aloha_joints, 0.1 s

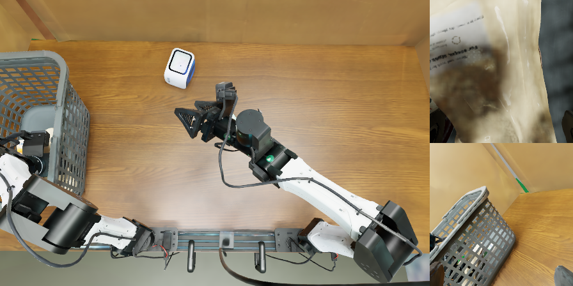R joints 45 82 54 18 -11 39, 309 104 315, 55 82 -13, 57 -49 -66, 78. L joints 60 99 68 -43 13 50, 223 547 99, 34 10 -94, 16 -99 -5, 90. Camera 11 48 914, 33 -1 -94, 1 -100 1
[1.039, 1.735, 1.186, -0.746, 0.234, 0.874, 0.93, 0.779, 1.432, 0.948, 0.322, -0.196, 0.679, 0.80]

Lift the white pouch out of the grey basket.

[1.039, 1.778, 1.180, -0.735, 0.234, 0.867, 0.93, 0.779, 1.432, 0.948, 0.322, -0.196, 0.679, 0.79]
